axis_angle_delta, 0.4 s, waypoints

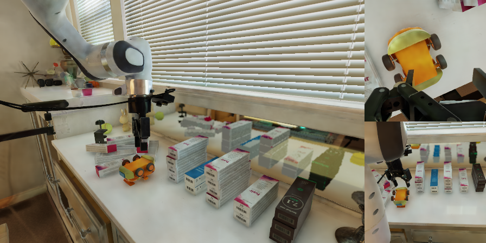R 515 85 120, -16 -18 -97, -27 -94 22, 79. Camera 215 -469 388, 63 72 -28, 75 -66 -2

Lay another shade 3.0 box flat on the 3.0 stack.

position: 0.7 13.2 -1.6; rotation: 0.76 0.36 0.55 18.9; gripper: 7.9
